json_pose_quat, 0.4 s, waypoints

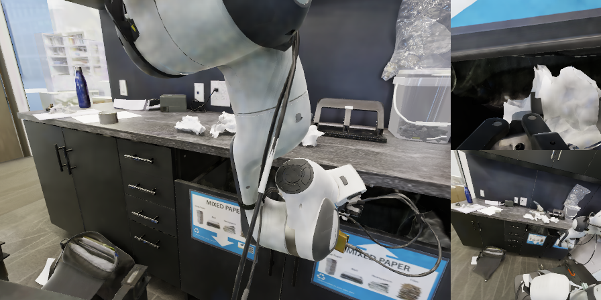R 648 -441 -132, 69 -47 -55, 55 84 -2, 42. Camera 34 -242 223, 92 21 -32, 23 -97 1
{"arm": {"position": [0.648, -0.441, -0.132], "rotation": [0.451, 0.245, 0.846, -0.146], "gripper": 0.042}}

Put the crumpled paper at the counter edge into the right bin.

{"arm": {"position": [0.694, -0.458, -0.141], "rotation": [0.478, 0.217, 0.837, -0.153], "gripper": 0.005}}
